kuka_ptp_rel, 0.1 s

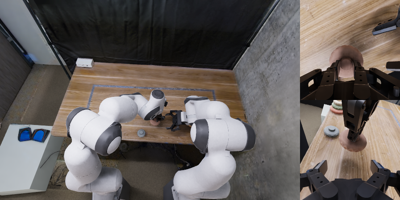R joints -3 10 1 -148 77 127 146, 418 -119 91, 10 78 -62, 97 6 24, 85. L joints 0 11 -34 -135 11 145 -62, 426 -36 112, 1 -1 -100, -42 -91 0, 25. Camera -87 7 1215, 52 0 -86, 4 -100 2

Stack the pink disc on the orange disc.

R: PTP_REL {A1 -0.08, A2 0.17, A3 0.37, A4 -1.34, A5 5.09, A6 -1.13, A7 0.08}
R: GRIP(84.6)
L: GRIP(0.3)
